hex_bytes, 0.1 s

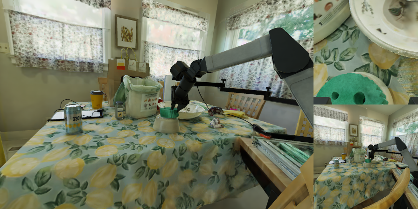R 104 173 653, -19 73 66, 98 13 14, 26. Camera 276, 1 22 98, 100 -7 0

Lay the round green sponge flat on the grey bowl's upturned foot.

806801800800800800A63
